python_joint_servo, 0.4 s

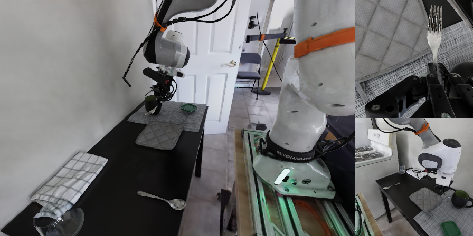R joints -1 16 -23 -131 43 152 51, 533 -216 131, 28 12 -95, 90 -38 22, 6. Camera 212 417 479, 28 -80 -54, -95 -30 -4
arm.servo_j([-0.017, 0.275, -0.399, -2.279, 0.746, 2.654, 0.896])
arm.gripper.move(0.006)

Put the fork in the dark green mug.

arm.servo_j([0.211, 0.334, -0.651, -2.102, 0.064, 2.682, 1.175])
arm.gripper.move(0.000)
